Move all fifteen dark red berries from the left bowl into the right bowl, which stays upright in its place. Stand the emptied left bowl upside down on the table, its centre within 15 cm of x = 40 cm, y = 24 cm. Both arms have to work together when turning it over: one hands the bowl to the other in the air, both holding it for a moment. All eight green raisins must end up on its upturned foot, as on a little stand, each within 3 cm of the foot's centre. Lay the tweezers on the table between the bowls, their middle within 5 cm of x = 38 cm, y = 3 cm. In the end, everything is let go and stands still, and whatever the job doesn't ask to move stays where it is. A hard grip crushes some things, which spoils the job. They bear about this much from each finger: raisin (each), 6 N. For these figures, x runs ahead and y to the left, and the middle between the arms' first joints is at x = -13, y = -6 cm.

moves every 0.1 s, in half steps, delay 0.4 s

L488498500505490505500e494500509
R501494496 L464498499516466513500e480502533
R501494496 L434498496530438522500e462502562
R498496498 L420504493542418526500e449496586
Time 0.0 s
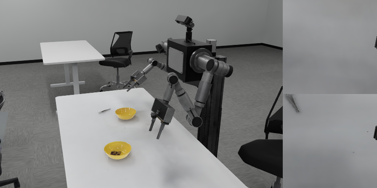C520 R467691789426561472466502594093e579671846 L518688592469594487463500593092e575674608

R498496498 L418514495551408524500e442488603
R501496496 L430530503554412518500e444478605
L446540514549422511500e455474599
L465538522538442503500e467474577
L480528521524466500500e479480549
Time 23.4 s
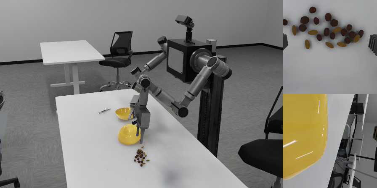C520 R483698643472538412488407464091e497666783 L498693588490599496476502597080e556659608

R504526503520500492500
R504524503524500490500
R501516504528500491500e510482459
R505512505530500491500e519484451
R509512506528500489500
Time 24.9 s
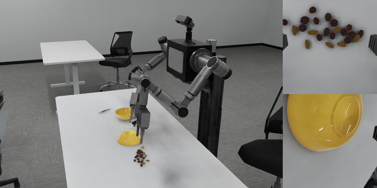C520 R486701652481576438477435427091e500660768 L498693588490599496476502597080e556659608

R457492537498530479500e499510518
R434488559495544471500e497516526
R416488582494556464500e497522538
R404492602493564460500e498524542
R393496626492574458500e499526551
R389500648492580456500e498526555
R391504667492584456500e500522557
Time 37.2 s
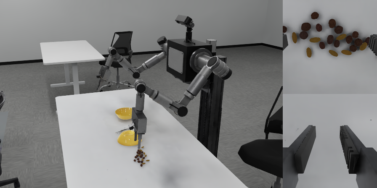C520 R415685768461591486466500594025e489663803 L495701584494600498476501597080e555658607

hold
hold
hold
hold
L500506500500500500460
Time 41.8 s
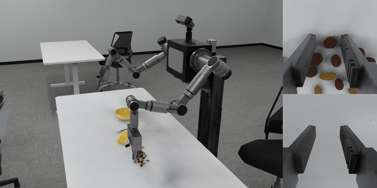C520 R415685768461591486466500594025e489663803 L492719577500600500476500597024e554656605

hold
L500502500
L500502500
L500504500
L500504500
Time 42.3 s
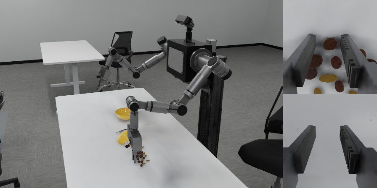C520 R415685768461591486466500594025e489663803 L492720577500600500476500597024e554656605

L500500500
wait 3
L500496500
L502494500
L502496500500500500484
L500498500500500500484
L500500500500500500492
hold
hold
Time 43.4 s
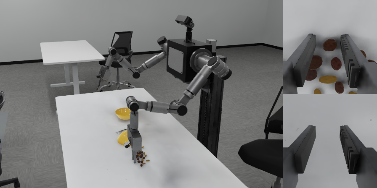C520 R415685768461591486466500594025e489663803 L492720577499600500476500597020e554656606

hold
L500488500
L500476500
L500444500
L500414500
L496404499
L496406499
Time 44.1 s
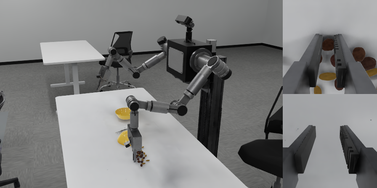C520 R415685768461591486466500594025e489663803 L492719578500600500476500597011e554655605

L498444500
L498484500
hold
hold
hold
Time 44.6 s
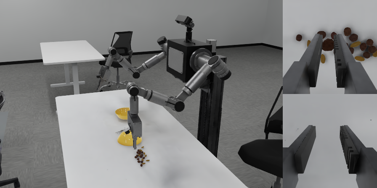C520 R415685768461591486466500594025e489663803 L492698577500600500477500597011e550649604

L495502507500502502500e499504504
L481508525498510502500e498506512
L462514550495520503500e492506521
L444518581493528505500e490510533
L433524610491536506500e488512544
L427526639492544511500e486516554
L428526668493548513500e487516561
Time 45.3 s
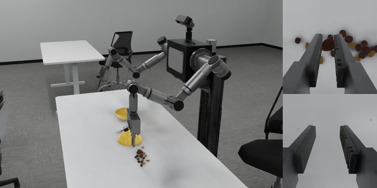C520 R415685768461591486466500594025e489663803 L489698580499600498481502598011e549649606

L433524695495552515500e488512567
L443520717497556516500e488510573
L461514733499558516500e490508575
L479504742503558519500e492506576
L498498740505554519500e497504573
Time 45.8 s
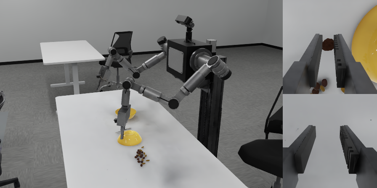C520 R415685768461591486466500594025e489663803 L471704616488599493519509598011e545652618

L516492731507552518500e499500571
L530486711507548516500e500498563
L539484684508540514500e502496555
L541484650508532512500e504498545
L535486606507524507500e504498531
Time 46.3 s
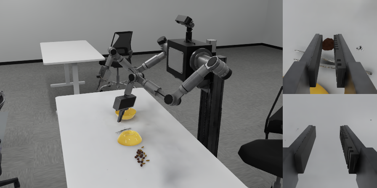C520 R415685768461591486466500594025e489663803 L464706672471596503560516579011e543653636

L522492559503514505500e501498518
L508496524502506502500e500498508
L501498504
hold
hold
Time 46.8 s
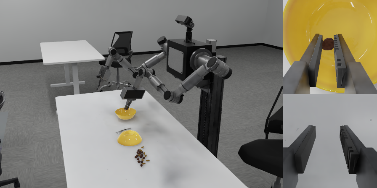C520 R415685768461591486466500594025e489663803 L473702717464591521581519555011e544653649

hold
L501510506
L502522511
L502526511e523522531
L502526511e530526538
L504518511
L502518511
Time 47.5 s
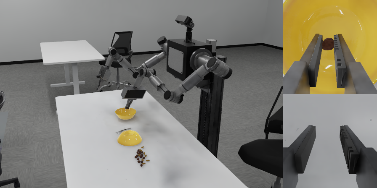C520 R415685768461591486466500594025e489663803 L474703719464591522582519554011e544653651

L500522510
L502526511e526518535
L502526511e531518540
L504520511
L500506502500500500507
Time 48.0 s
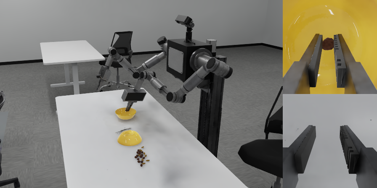C520 R415685768461591486466500594025e489663803 L474709722464591522582519554011e549657656

L500500500500500500507
hold
hold
hold
hold
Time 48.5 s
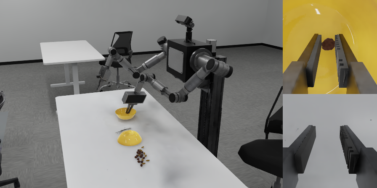C520 R415685768461591486466500594025e489663803 L475714724464591522582519554015e553660661

L500488498
L503476494
L508448487500500500518e506500511
L512424480500500500518e502496513
L508452489500500500509
L500488498
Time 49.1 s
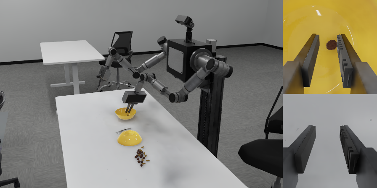C520 R415685768461591486466500594025e489663803 L475712724464591522582519554017e553660661

hold
hold
hold
L497500493500498500500e500500498
L486500475500494500500e499502496
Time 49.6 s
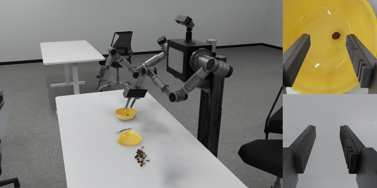C520 R415685768461591486466500594025e489663803 L477702721464591522582519554035e553659662

L475500451498488500500e498500491
L463500424496484499500e495500485
L456500398496480497500e493500480
L452500375496474497500e492500476
L454500355496468497500e493500474
L461500336495466495500e491500472
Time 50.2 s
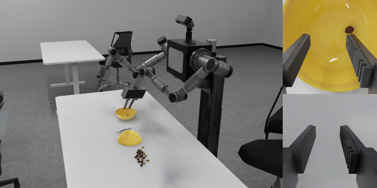C520 R415685768461591486466500594025e489663803 L473702714463591519579519558035e552659661

L471502320495464493500e491498470
L485502310495460493500e492498468
L502504305496458491500e492498466
L520506304498458489500e492496466
L537506312500458490500e494496468
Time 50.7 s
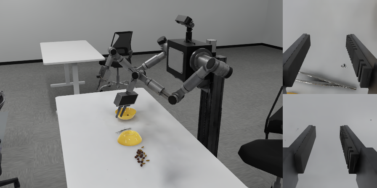C520 R415685768461591486466500594025e489663803 L461702677464593506561519577035e550659654

L555508317500456488500e494494468
L569512338503458486500e493492470
L583512351505458487500e493492472
L591512373507462487500e495492475
L593514393508464487500e494490477
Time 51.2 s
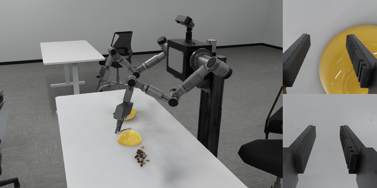C520 R415685768461591486466500594025e489663803 L466704625473596492529516594035e549658646

L594516412510466488500e494490477
L590516433512470488500e494490479
L583512448510472490500e495490483
L570510462510476492500e496492487
L555510476509482494500e496494489
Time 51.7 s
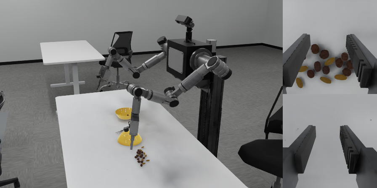C520 R415685768461591486466500594025e489663803 L490708590490599491495509599035e547656639

L539506485507488495500e497496493
L524504492503494496500e499498496
L509502498e500500500
hold
hold
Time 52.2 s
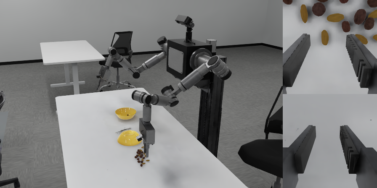C520 R415685768461591486466500594025e489663803 L508712579499600499475501597035e546654635

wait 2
L500512500500498500484
L500524502500498500484
L499528504500498500492
L499520504
L500516502
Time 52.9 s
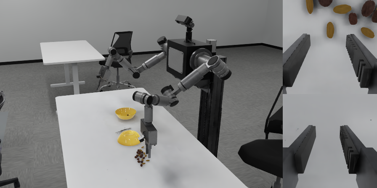C520 R415685768461591486466500594025e489663803 L510712578500600499473501596032e546654635

L500518500
L500518500
L500516500
L500512502
L500508502
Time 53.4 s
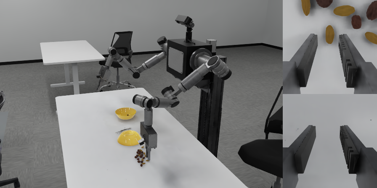C520 R415685768461591486466500594025e489663803 L510717578500600499472501596021e547656636

L500504500500500500487
L500502500502500500487
L498500500502500502494
hold
hold
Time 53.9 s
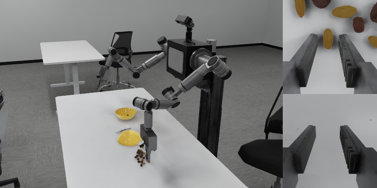C520 R415685768461591486466500594025e489663803 L510720579500600499472501596018e548657636

hold
L500488502
L500476500
L500458500
L498444500
L498466498
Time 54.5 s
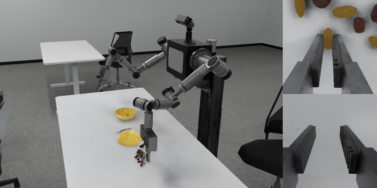C520 R415685768461591486466500594025e489663803 L510720579499600500471500596008e548657635

L500492498
hold
hold
hold
L485498514500502500500e497498506
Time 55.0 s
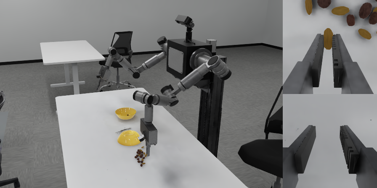C520 R415685768461591486466500594025e489663803 L510711579499600500471500596008e545654635

L452492552500510500500e494492521
L416484602502518500500e489486539
L395478647504526501500e486478552
L395470672502530500500e487474561
L409464680500530500500e489472561
L432464670498526500500e491472557
L456470636498520500500e493476548
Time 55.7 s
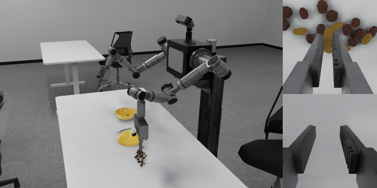C520 R415685768461591486466500594025e489663803 L500710589499600500478500598008e544652639

L477482579500512500500e497484528
L490492531e500494512
L499498506
hold
hold
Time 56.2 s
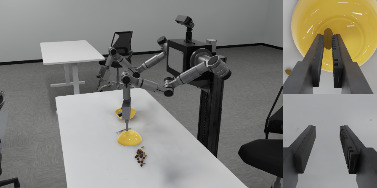C520 R415685768461591486466500594025e489663803 L479702635500600500503500600008e542645654

hold
L498512500
L498524500
L500526500
L500526500
L500520500e506520481
L500512500e506520479
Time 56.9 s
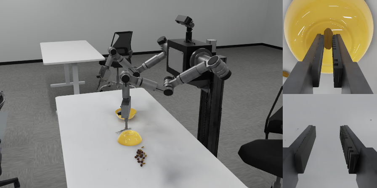C520 R415685768461591486466500594025e489663803 L478702637500600500504500600008e541645655

L500512500
L500506500500498500505
L500502500500500500505
hold
hold
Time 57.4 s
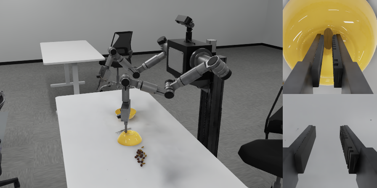C520 R415685768461591486466500594025e489663803 L478707637499600500504500600008e543648653

hold
hold
L500488500
L500476500
L500456500500500500523
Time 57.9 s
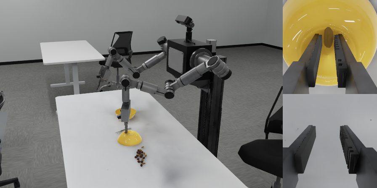C520 R415685768461591486466500594025e489663803 L478707637500600500504500600012e543648652

L500438500500500500523e486484485
L498460500500500502514e492492486
L498490498
hold
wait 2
L506512469500490498500e501504484
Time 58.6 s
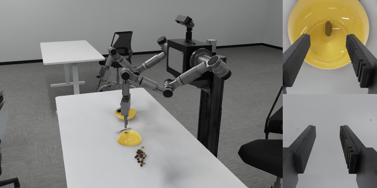C520 R415685768461591486466500594025e489663803 L478697637499600500504500600035e541646650

L523538388501464496500e502518443
L548558295499436494500e509528396
L575558241499420496500e518528369
L595544229498416502500e530522363
L598522268497426506500e534514382
L571508350497452504500e525504423
L529500442498482502500e510500469
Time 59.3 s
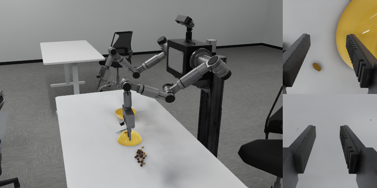C520 R415685768461591486466500594025e489663803 L484706614503600501478500598035e542649639

L504498491
hold
hold
hold
L500512500500498500486
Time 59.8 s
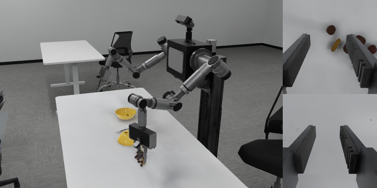C520 R415685768461591486466500594025e489663803 L502711566500600499432500573035e548653615

L498524500500500500486
L498528502500500500492
L500522502
L500516500
L500518500
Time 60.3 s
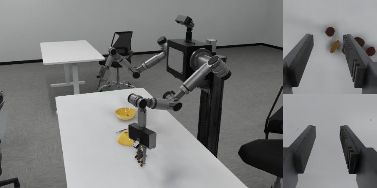C520 R415685768461591486466500594025e489663803 L502712566499600499432500573029e548653615

L500518500
L500516500
L500510500
L500508500
L500504500500500500485
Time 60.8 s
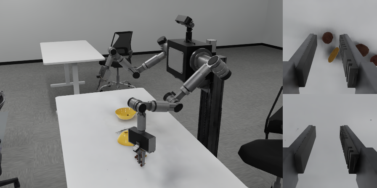C520 R415685768461591486466500594025e489663803 L501718566500600499432500573022e549654616

L500502500500500500485
L500500500500500500494
hold
hold
hold
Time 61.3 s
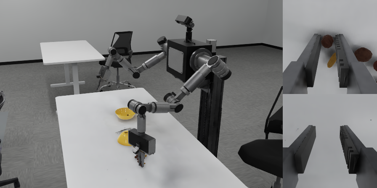C520 R415685768461591486466500594025e489663803 L501720566500600499432500573012e549655616

L500488500
L500476500
L500458500
L500444500
L498466498
L498490498
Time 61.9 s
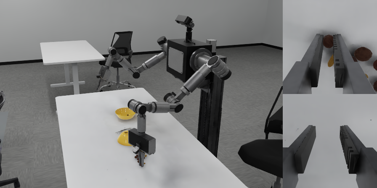C520 R415685768461591486466500594025e489663803 L502719567500600499432500573010e549655616

hold
hold
hold
L495500503e500500502
L481500515498506502500e499502506
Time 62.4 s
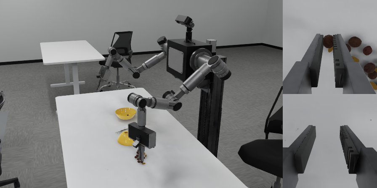C520 R415685768461591486466500594025e489663803 L501711566499600500431500573010e547652615

L464500530495512503500e497504514
L446500551493516503500e496504522
L434500569493520505500e495504528
L424500590493524507500e494506533
L416502614492528509500e493506539
L414500634494532509500e494506544
L417498661496536509500e493504548
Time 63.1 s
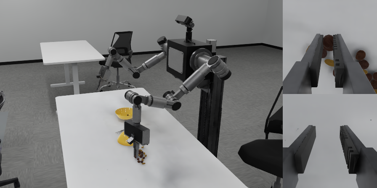C520 R415685768461591486466500594025e489663803 L492711574497600495439502579010e547653619

L423496683500536512500e494504554
L436496702501538514500e498504557
L452494713502538513500e497504558
L471492720504538511500e497498558
L487486721506538513500e500498557
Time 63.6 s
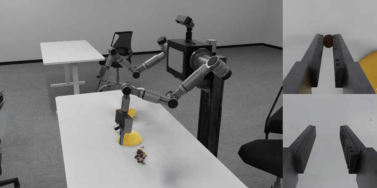C520 R415685768461591486466500594025e489663803 L470710609486599492464503593010e545654630

L507486711508534512500e502498555
L523484704508532510500e502494553
L532482687507530507500e503492549
L541482664507528505500e504492545
L543484638507524505500e505494538
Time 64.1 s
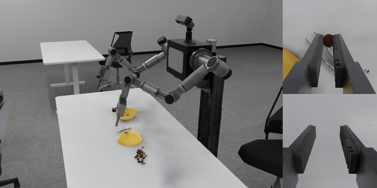C520 R415685768461591486466500594025e489663803 L461708666473596502498497600010e544654645

L539486609507518505500e505496529
L530490579504512503500e504496521
L518494544502506500500e501496514
L507498516e501500504
hold
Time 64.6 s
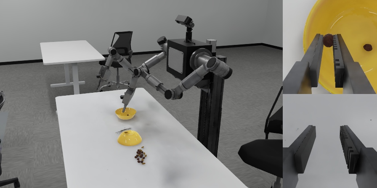C520 R415685768461591486466500594025e489663803 L470703710469594515523492597010e545652656

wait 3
L496510497
L491520494
L489526492
L489526494
L493518495e511510508
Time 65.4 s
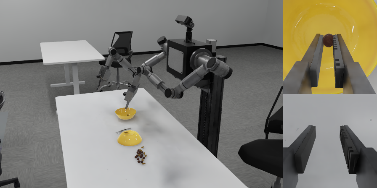C520 R415685768461591486466500594025e489663803 L473702718469593518527490596010e546652659

L493518495e510510510
L491524496
L489526494
L489524492
L493518493
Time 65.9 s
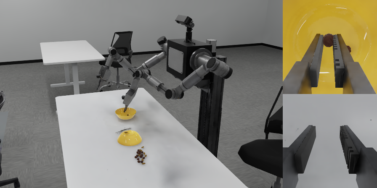C520 R415685768461591486466500594025e489663803 L470708717469593519527490596010e546653659

L497508495500500500507
L498500500500502500507
hold
hold
hold
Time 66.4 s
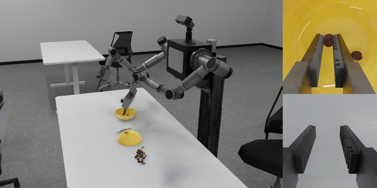C520 R415685768461591486466500594025e489663803 L468713715469593519527490596011e547654659

hold
L503490496
L503478494
L507448487500500500539
L512424480500500500539
L507452487500500502528e498498500
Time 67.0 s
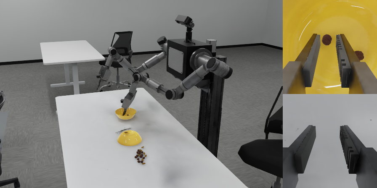C520 R415685768461591486466500594025e489663803 L468713715469593519528490596016e547654659

L501488496500498500515
hold
hold
hold
hold
